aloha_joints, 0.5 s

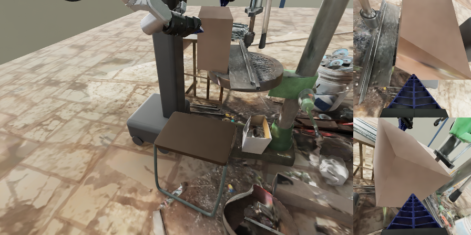R joints 24 -85 27 -123 2 -34 -89, 200 -160 232, 34 89 -30, 85 -16 50, 0. L joints 18 60 20 -120 107 87 145, 196 249 244, -1 -72 -70, -92 -27 29, 0. Camera 490 -1086 498, -34 69 -64, 91 40 -6
[0.306, 1.045, 0.351, -2.094, 1.868, 1.514, 2.532, 0.00, 0.426, -1.489, 0.474, -2.143, 0.029, -0.586, -1.559, 0.00]

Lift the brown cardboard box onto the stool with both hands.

[0.266, 1.036, 0.320, -2.092, 1.860, 1.541, 2.527, 0.00, 0.362, -1.496, 0.512, -2.139, 0.075, -0.589, -1.538, 0.00]
